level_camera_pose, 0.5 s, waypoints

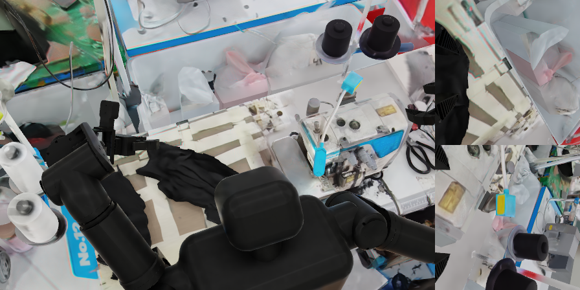R 518 1028 744, -62 57 54, 65 0 76, 94. L -204 1232 734, 58 67 46, 81 -43 -40, 50. Camera 1327, 0 86 51, 100 0 0
R630757436438557554565500576094 L449808434558567546581457460050

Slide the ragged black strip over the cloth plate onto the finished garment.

L449819438566565538574451454049
